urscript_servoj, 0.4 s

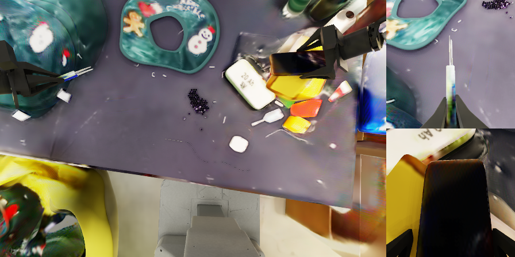R joints -26 -43 37 78 -1 -4 75, 571 -228 52, -5 65 -76, 100 7 -1, 76. L joints -14 55 5 -95 18 10 67, 484 407 134, 29 -70 -65, -92 -38 0, 9. Camera 313 63 583, 12 3 -99, 2 -100 -3
servoj([-0.4560, -0.7476, 0.6541, 1.3568, -0.0205, -0.0626, 1.3006]) # right
rq_move(39) # right
servoj([-0.2362, 0.9593, 0.0941, -1.6517, 0.3138, 0.1740, 1.1655]) # left
rq_move(230) # left

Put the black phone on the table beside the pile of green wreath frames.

servoj([-0.4564, -0.7475, 0.6544, 1.3567, -0.0180, -0.0579, 1.2999]) # right
rq_move(172) # right
rq_move(255) # left
